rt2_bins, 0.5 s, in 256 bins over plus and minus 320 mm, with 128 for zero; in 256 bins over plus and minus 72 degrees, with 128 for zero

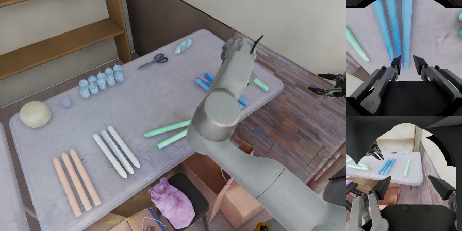R 416 -336 145, 93 25 -27, 26 -97 -2, 98. L 649 -46 68, 36 -12 -93, -13 98 -17, 34. Camera 125 513 834, 52 -33 -79, -54 -84 -1

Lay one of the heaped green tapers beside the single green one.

0 128 128 128 128 128 128 0 127 140 130 129 127 129 161
